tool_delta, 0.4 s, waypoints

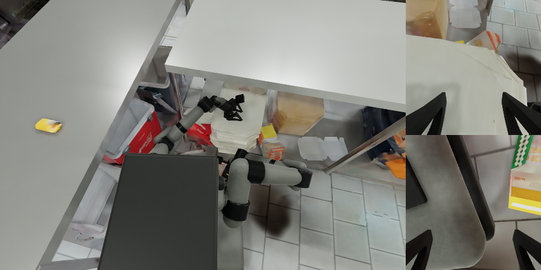R 120 1209 376, -25 96 -16, 41 25 88, 83. L 186 961 633, 79 59 -16, -12 -12 -99, 58. Camera 1449, -2 88 47, 100 2 0

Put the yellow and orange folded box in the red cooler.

R458530469476466493499 L500500500500500500502
